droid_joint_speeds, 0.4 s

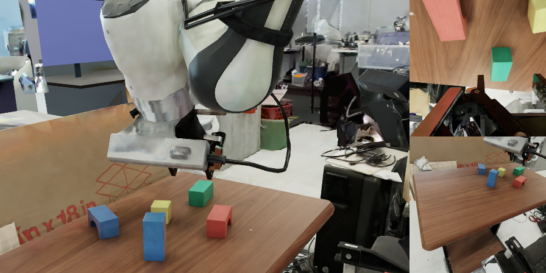R joints 28 33 -29 -118 -45 148 116, 615 -93 73, 17 -59 -79, 96 28 0, 60. Camera 195 503 315, 54 -81 -24, -83 -55 0

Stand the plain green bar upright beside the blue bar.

[-0.12, 0.20, -0.02, 0.11, 0.02, 0.15, -0.03, 0.32]
